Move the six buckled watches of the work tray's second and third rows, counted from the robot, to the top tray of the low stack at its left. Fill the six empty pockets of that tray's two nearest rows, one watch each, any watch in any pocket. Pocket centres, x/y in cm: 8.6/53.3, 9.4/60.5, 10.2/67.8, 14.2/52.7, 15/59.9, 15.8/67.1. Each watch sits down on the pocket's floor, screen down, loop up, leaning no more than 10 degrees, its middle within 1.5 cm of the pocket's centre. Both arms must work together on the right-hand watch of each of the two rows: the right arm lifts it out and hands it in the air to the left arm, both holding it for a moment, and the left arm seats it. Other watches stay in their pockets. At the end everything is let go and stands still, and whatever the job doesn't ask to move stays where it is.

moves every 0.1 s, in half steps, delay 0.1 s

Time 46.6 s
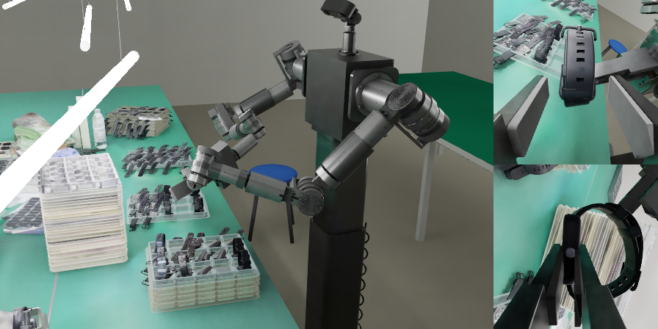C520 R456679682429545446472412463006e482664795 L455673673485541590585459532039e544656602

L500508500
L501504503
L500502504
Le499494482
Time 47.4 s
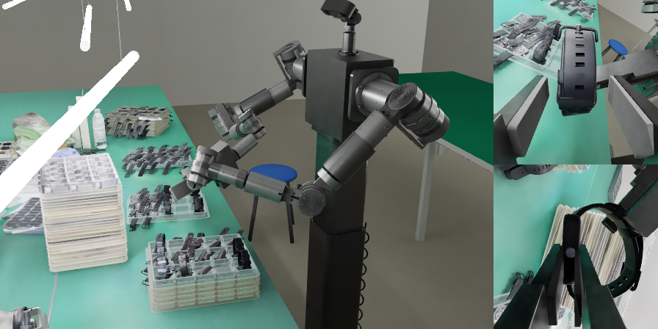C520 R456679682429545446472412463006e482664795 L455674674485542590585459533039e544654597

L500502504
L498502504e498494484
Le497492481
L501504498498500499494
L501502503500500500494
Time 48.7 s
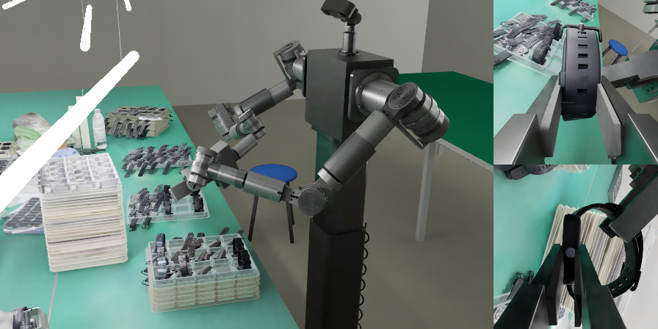C520 R456679682429545446472412463006e482664795 L454675675485542590585459533019e544653595

R501500498500500500521 L500500500500500500494
R500500500500500500521 L500500500500500500504
R500500500500500500507e533532504
Re544542504
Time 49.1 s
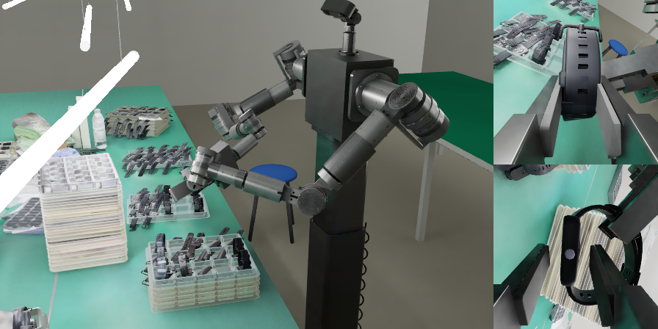C520 R456679682429545446472411463026e484665795 L455675675485542590585459533019e544653595

R514504508
R517492512
R508488508e542536503
R506490507e549540504
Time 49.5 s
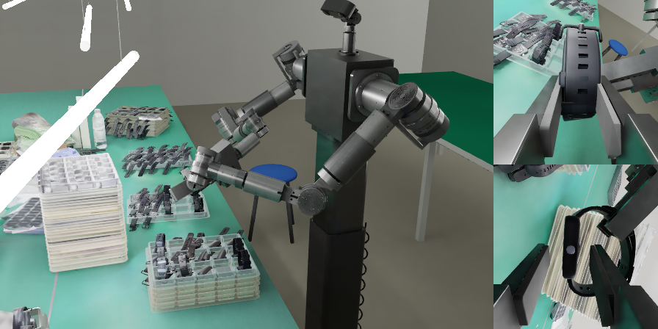C520 R458677683429545446473411463026e488669796 L455675675485542590585459533019e544653595

R514496513
R510490511
R507490510
R507490510e536526503
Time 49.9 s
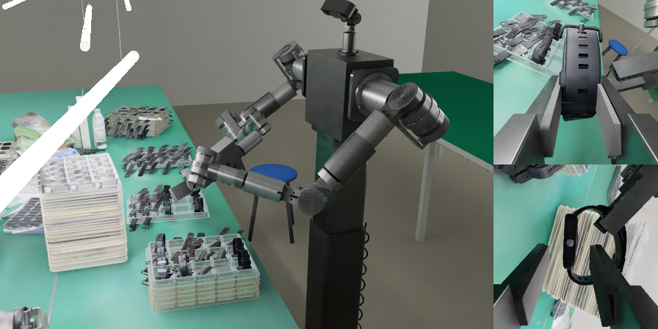C520 R461676685429545446472411463026e493673796 L455675675485542590585459533019e544653595

R505490509e540528503
R507496510
R502494510502500501512
R502492510502500501512
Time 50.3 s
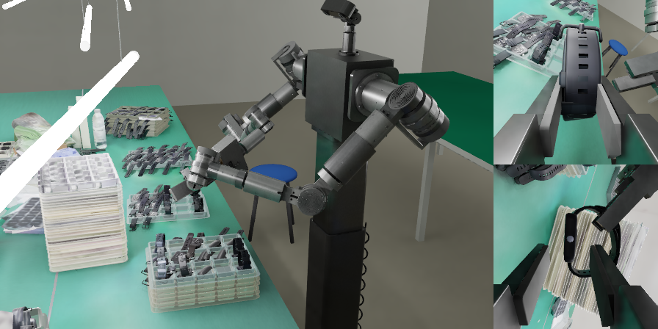C520 R463675686429546446471412463035e495675796 L455675675485542590585459533019e544653595

R500492509e525518502
R499494506e529520504
R501498507
R499496508
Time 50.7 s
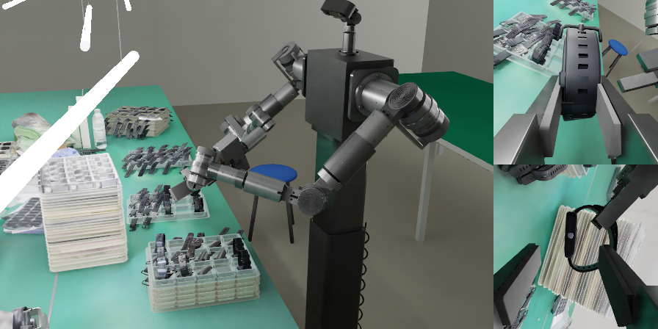C520 R464674687430546446471412463038e497676796 L455675675485542590585459533019e544653595

R497496507
R498496505
R497496507
R497496507
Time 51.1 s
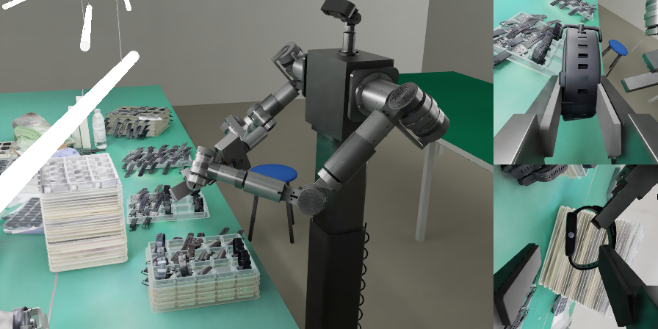C520 R465674688430546446471412463038e498677796 L455675675485542590585459533019e544653595

R497494507
R496494505e525516502
R496496505e528518501
R499498508
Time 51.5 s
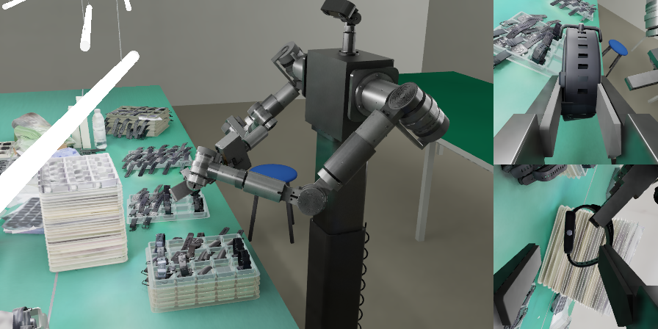C520 R466673688430546446471412463038e499677796 L455675675485542590585459533019e544653595

R497498507
R495496507
R497496507
R497496507
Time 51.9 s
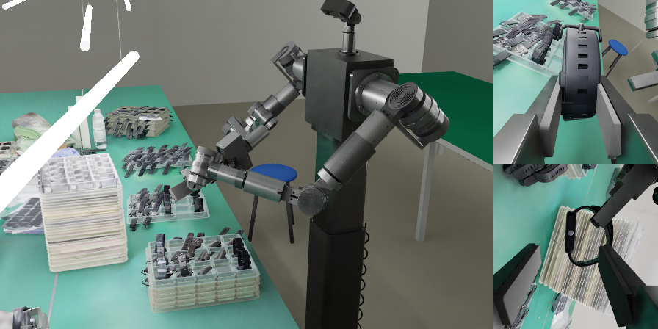C520 R467673689430546446471412463038e500678796 L455675675485542590585459533019e544653595

R495496507
R493496506e524514504
R493498506e524514504
R493500506
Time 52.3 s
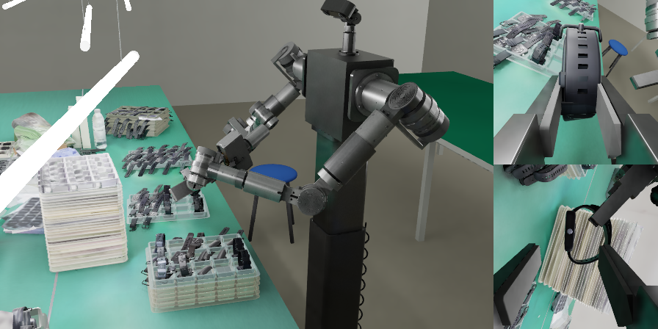C520 R467673689430546446471412463038e501678796 L455675675485542590585459533019e544653595

R491498505
R496500505
hold
hold
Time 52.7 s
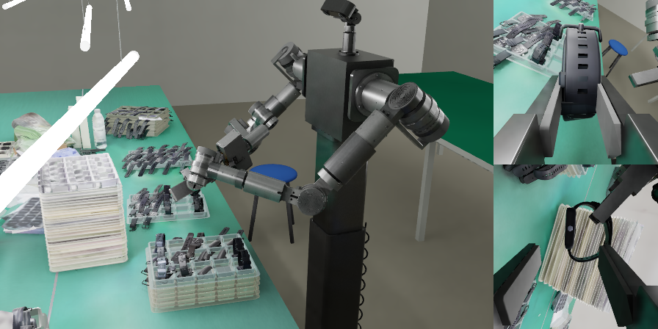C520 R466673690429546446472412463038e502679796 L455675675485542590585459533019e544653595

hold
hold
hold
L508506473496502505500e506502485
L530516397484512517500e523504447
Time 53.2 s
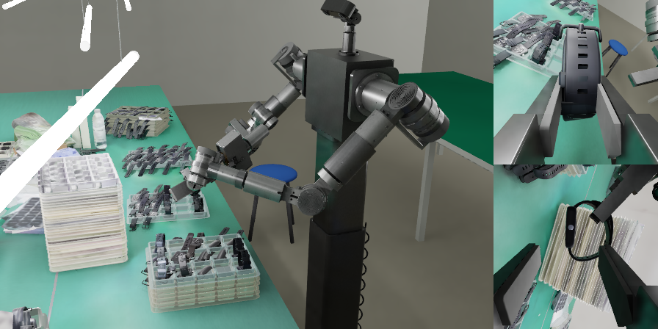C520 R466673690429546446472412462038e503680796 L457675670486544589588464531019e547653589

L558526309469520530500e545502404
L579524253459526534500e563496377
L597518241456528531500e570486376
L593504276461524524500e568484395
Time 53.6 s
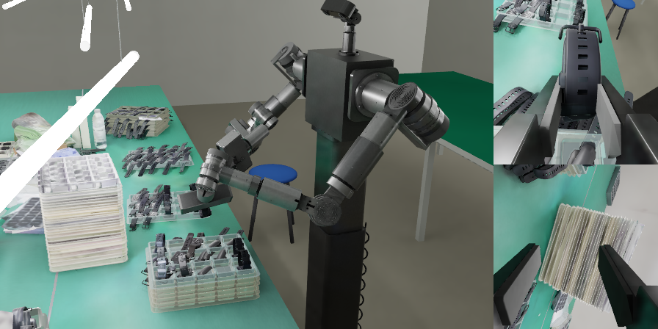C520 R466673690429546446472412462038e503680796 L472679629491562578598490519019e554652575

L565500354474514515500e548488432
L527500440489504506500e522494470
L506502487
hold
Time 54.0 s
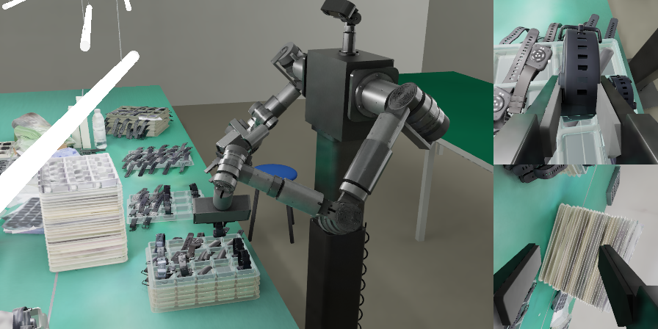C520 R466673690429546446472412462038e503679796 L480679611491571570599499514019e561650564

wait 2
R488504503501502498500e499500502
R456514520506510496500e497498503
R416528546515518491500e492494503
R383542573520524485500e486490507
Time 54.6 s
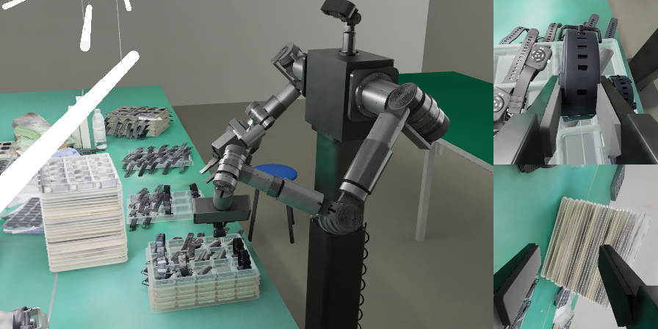C520 R458676694428551454466415460038e502679796 L480679611491571570599499514019e561650564

R357552601522532475500e481488509
R353558625521534468500e477484507
R359564645518534460500e475482511
R382568658515532452500e473480512
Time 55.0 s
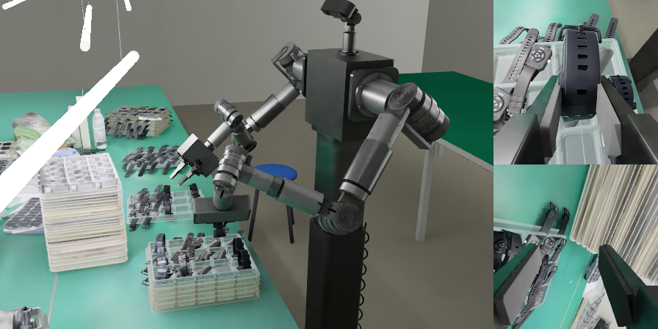C520 R425691724438577483434437458038e497675799 L480679611491571570599499514019e561650564

R406568662507530444500e468476512
R436560649497524442500e469474515
R462552634487518440500e469474517
R486540612476514441500e471474520
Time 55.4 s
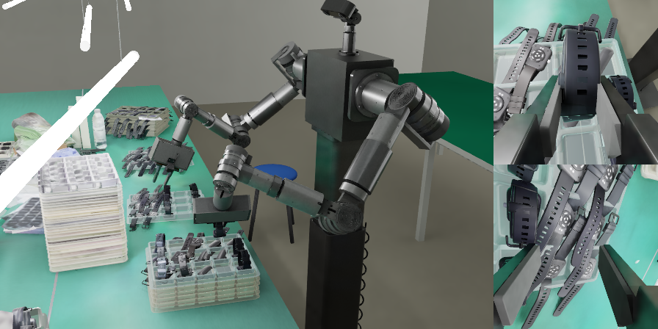C520 R414704753475596486409472470038e491671802 L480679611491571570599499514019e561650564

R502524584466508448500e473474521
R512510562461504454500e477474523
R517496540460500462500e478476521
R516484527459498469500e480478520
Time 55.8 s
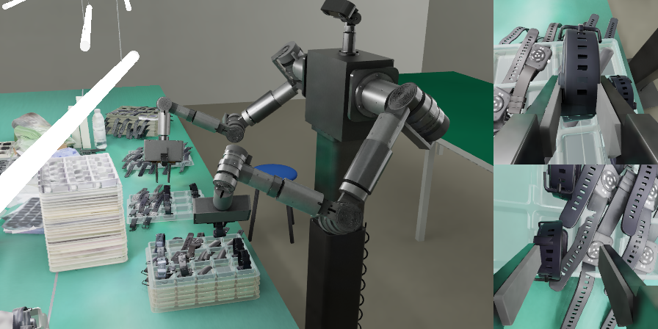C520 R418707764504593463403494475038e487666805 L480679611491571570599499514019e561650564

R512480516465500480500e486482518
R507480510473500488500e491488511
R504488506484500493500e492492508
R501494503495500498500e497496503
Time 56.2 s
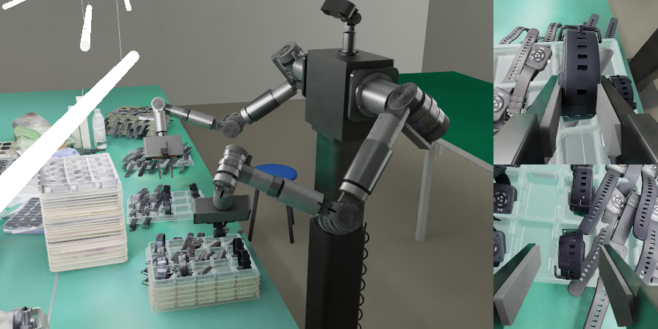C520 R420703766514582445403500475038e484664808 L480679611491571570599499514019e561650564

hold
hold
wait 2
R500510500 L500508500
R500520500 L500516500
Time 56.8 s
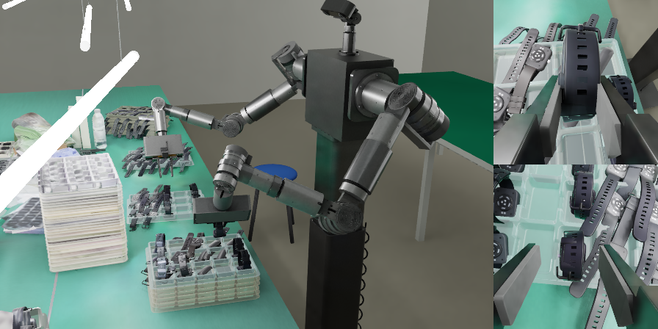C520 R420703767515582445403500475038e484663808 L480679611491571570599499514019e562651564

R500526500 L500522500
R500526500501502498500 L500522500
R502524501 L500522500
R502526501 L500522500
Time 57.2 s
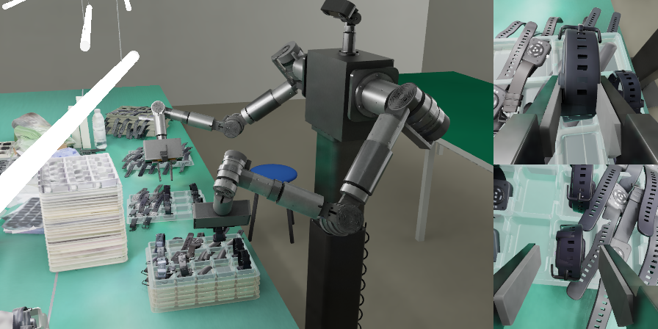C520 R419708767514582445403500476038e485664808 L480684610491571570599499514019e562652564

R502526501 L500522500
R502526501 L500522500
R502522501 L502524501
R502518501 L501526503
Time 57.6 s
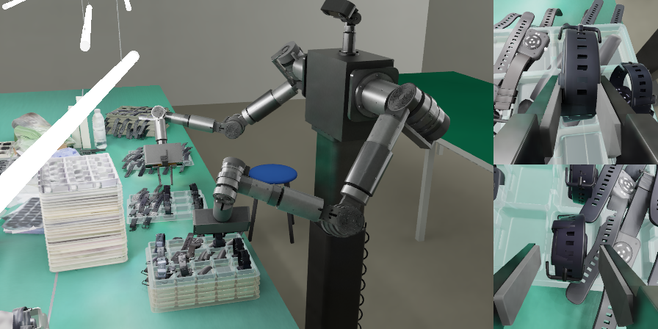C520 R419713767514582445403500476038e486665809 L480689610491571570599499514019e563654565

R500512500498500499494 L502528501
R501506498498500499494 L502528501
R502504501500500500487 L500530500
R502502501500500500487 L500528500
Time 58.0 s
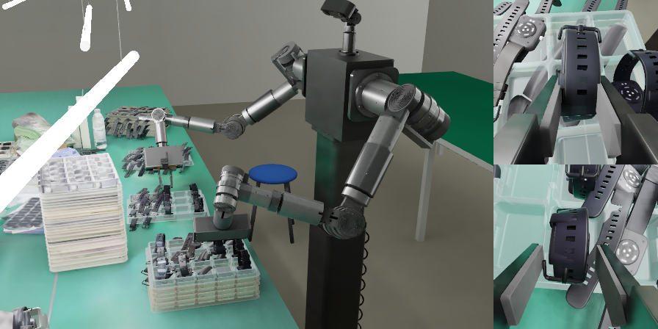C520 R419715767515582445403501476025e486665809 L480695610491571570599499514019e564655566

R500502500500500500487 L502524501
R500502500500500500487 L502518501
R500494500500500500489 L500514500
R502488501500500500489 L500510500
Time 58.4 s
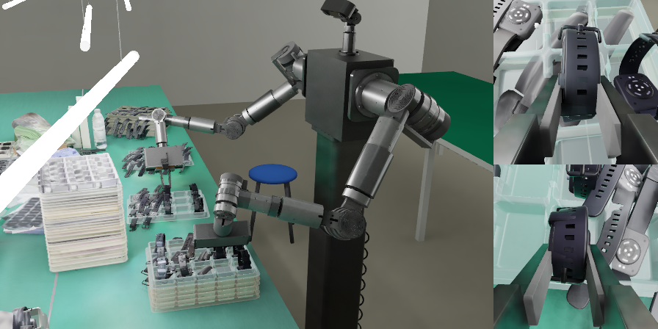C520 R420714767515582445403501475019e486665809 L480699610491571570599499514019e564656567

R502480501500500500494 L500504500501500498520
R500474500500500500494 L501502503501500498520
R500472500500500500494 L499500502500500500506
R500474500500500500504
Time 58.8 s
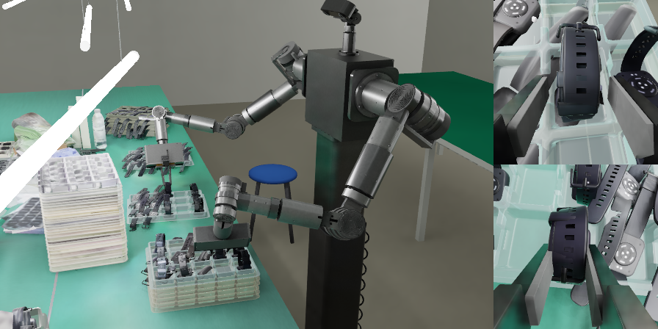C520 R420710767515582445403501475019e486665809 L480699611491570570599498514039e564656567

R498484499
R498484499 L500488500
R500476500 L500476500
R498472499 L499472497
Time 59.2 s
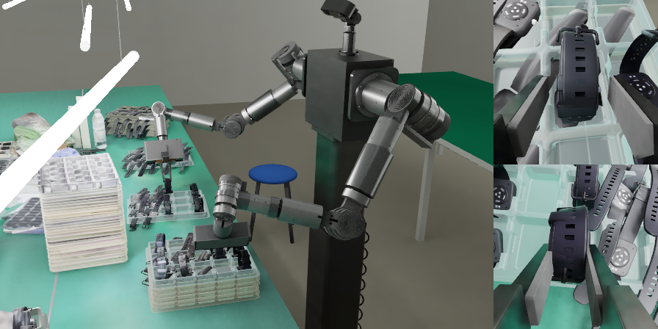C520 R420706767515582445403501475019e485664808 L480697611491570570599498514038e564656567

R498472499 L498472499
R497472501 L498472499
R497472501 L498472499
R497470501 L499472497
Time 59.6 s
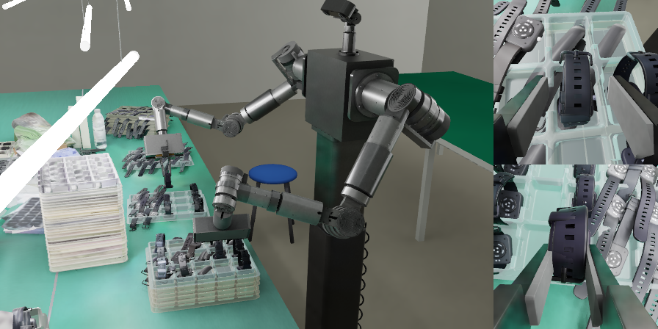C520 R420699767515582445403501475019e484663808 L480691611492570570599498514038e563654566

R498472499 L499472497
R498484499 L498482499
R498496499 L498494499
hold
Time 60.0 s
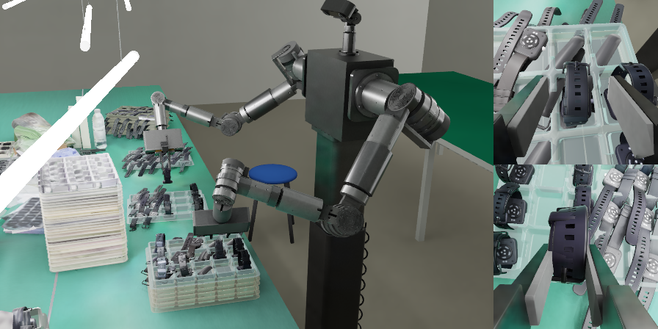C520 R420697767515582445403501475019e483662807 L480688611491570570599498514038e563653565

hold
R503500479e501502487
R514498425503500497500e505506454
R530492354506500496500e509510410
R549478294e521510374
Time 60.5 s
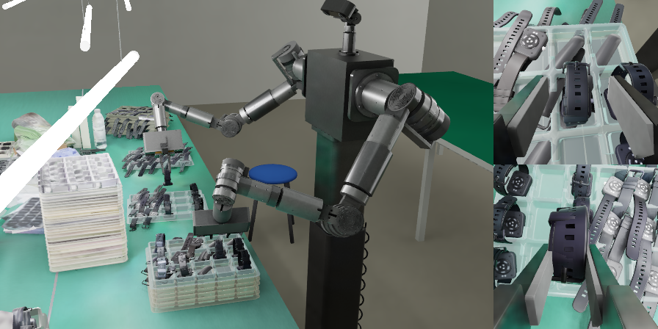C520 R423696753516583447403504477019e484662797 L480688611491571570599498514038e563653565

R571462260502498501500e532504354
R595444247e544496347
R610426256496498505500e552488353
R614420288491498505500e557484372
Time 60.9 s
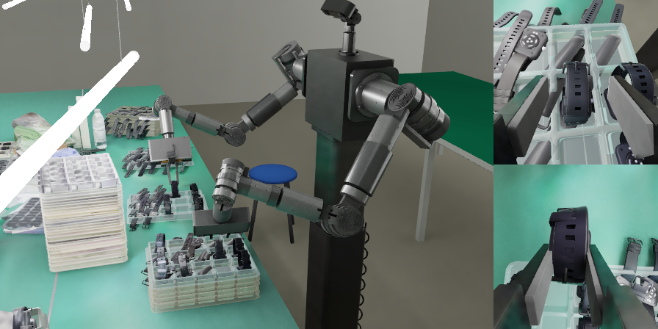C520 R440685703514584447402503479019e491662771 L480688611491571570599498514038e563653565

R600430339494498504500e550482402
R566452400495498502500e531486439
R529478460e513494475
R508496492
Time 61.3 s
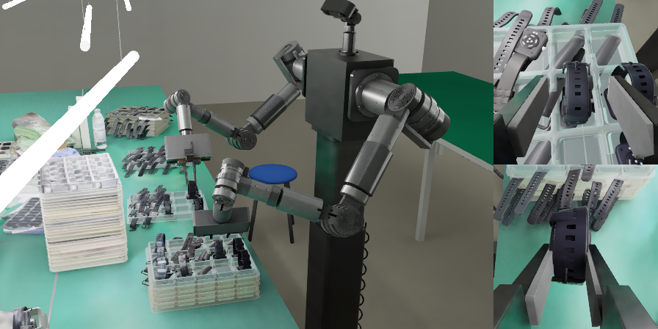C520 R454675681513582444402501479019e498660756 L480688611491571570599498514038e562653565

hold
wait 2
L481498533e484500517
L436486614501496498500e443494556
L398460711501492498500e404482604
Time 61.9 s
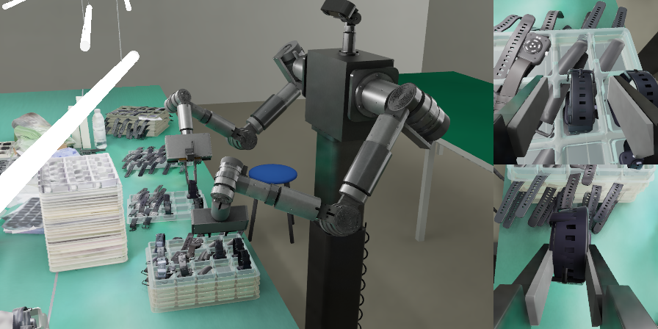C520 R453675681513582444402500479019e499660755 L474687620490571570599497517038e556652572

L394434764500494500500e389466632
L417418756499498506500e400456631
L451432684501500507500e436464594
L488468582e475484541
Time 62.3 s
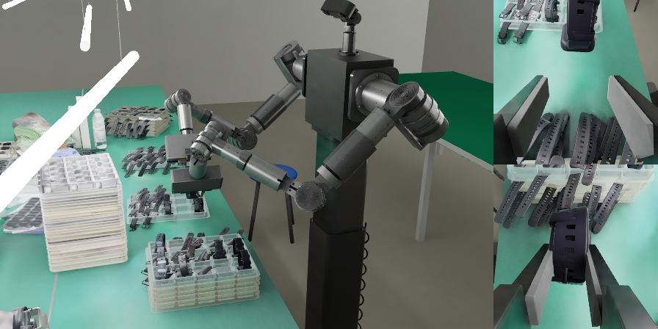C520 R453675681513582444402500479019e499660755 L456673669486570570598499521038e540647591

L499492517
hold
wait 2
R499494493
R501488487
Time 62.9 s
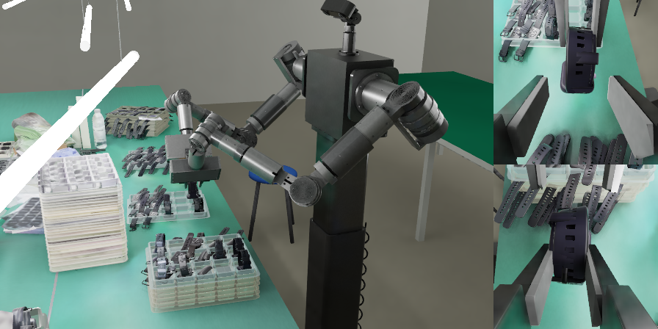C520 R453675681513582444402501479019e498659755 L456673670486570570598499521038e538646595

R502484486
R501486487
R502484486e482490505
R502484486e481492509
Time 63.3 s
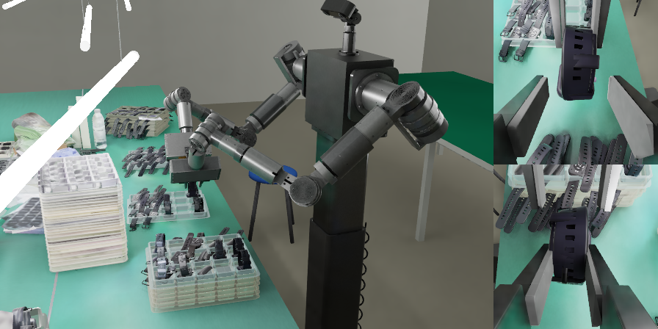C520 R455672677513581443402501479019e497658754 L456673670486570570598499521038e538645595

R500490491
R500490491
R501494494
hold
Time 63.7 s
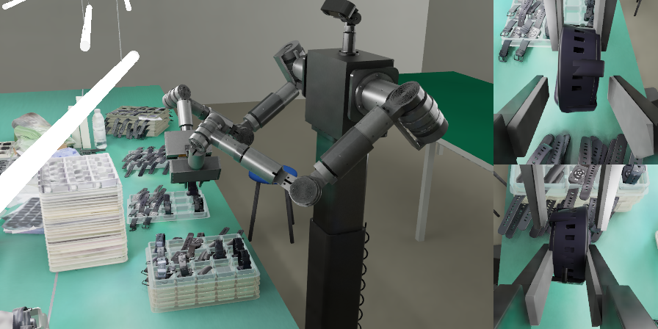C520 R454670676513582444402501479019e495656754 L456673670486570570598499521038e538645595

hold
hold
L500500500500500500494
L502500501500500500494
L500500500500500500487
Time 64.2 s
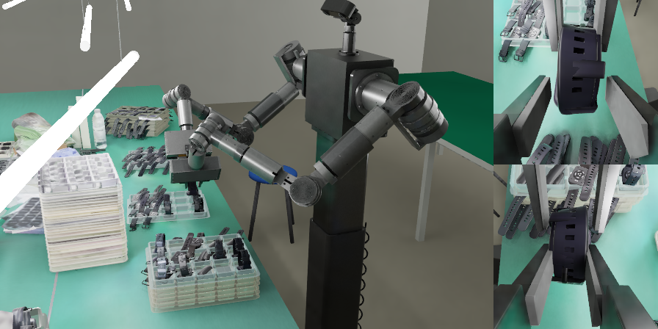C520 R454670676513582444402501479019e495656754 L456673670486570570598499521030e538645594

L500502500498500499487
L500500500500500500487e498490486
L500500500500500500487e499490482
L499502497498500499488
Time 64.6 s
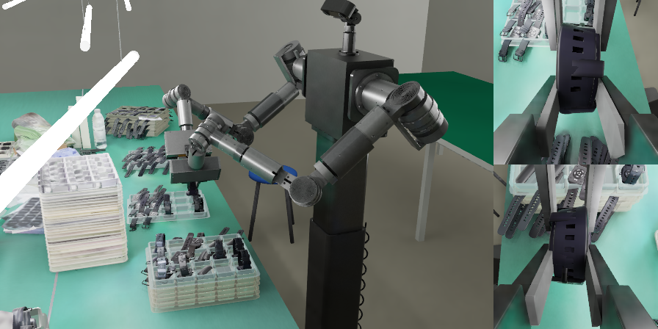C520 R454670676512582444402501479019e495656754 L456673670486570570598499521020e538645593

L500500500500500500489
L502500501500500500494
L500502500500500500494
L500500500500500500494
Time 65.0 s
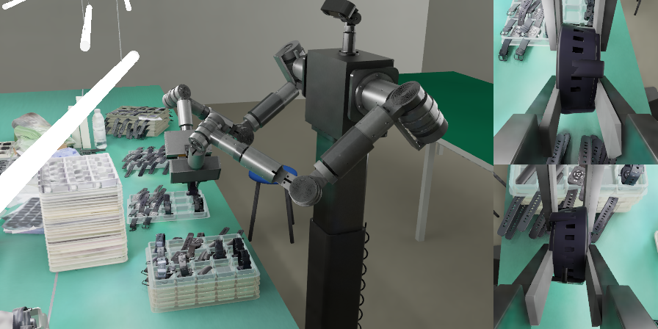C520 R454670676512582444402501479019e495656754 L456673670486570570598499521019e538644593

L500500500500500500504
hold
hold
R500498500500500500520
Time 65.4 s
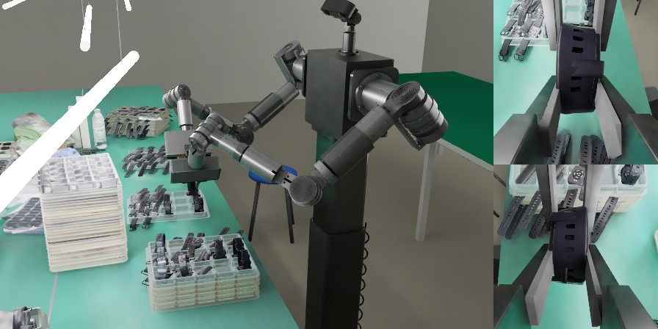C520 R454670676512582444402501479025e495656754 L456673670486570570598499521019e538644593

R500498500500500500520
R498490505500500500507 L502490496
R496482514 L502478495
R495478515e480494515 L500474491
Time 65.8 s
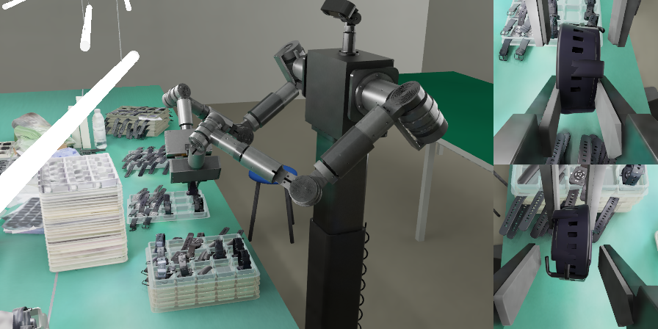C520 R454668677513582444402501478038e494656755 L456671669486571569598499521019e538643592

R495476515e477492516 L500472491e495478482
R492478518 L500472491e494478480
R495476517 L499474487
R496486509 L499484493
